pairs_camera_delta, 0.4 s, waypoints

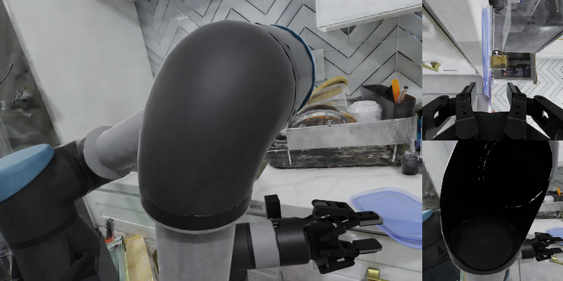R 263 153 383, 98 -15 -10, -17 -94 -29, 44. Camera 320, -18 -94 -30

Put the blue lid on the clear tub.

position x=+23 y=+3 z=+0 rotation rx=+0.3 ry=+0.0 rz=-0.2 grip=-1
